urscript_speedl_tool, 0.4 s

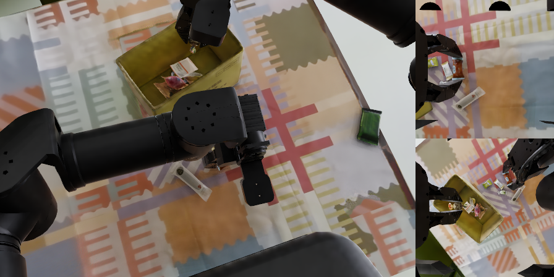R -24 600 386, -18 98 2, -97 -18 18, 24. L 49 768 176, -3 100 8, -98 -1 -22, 66. Camera 793, 0 96 28, 100 0 0

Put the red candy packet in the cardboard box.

speedl(in_tool([0.000, 0.000, 0.000, 0.00, 0.00, 0.00]), a=5) # right
rq_move(202) # right
speedl(in_tool([-0.004, 0.000, -0.030, 0.00, 0.00, 0.00]), a=5) # left
rq_move(105) # left
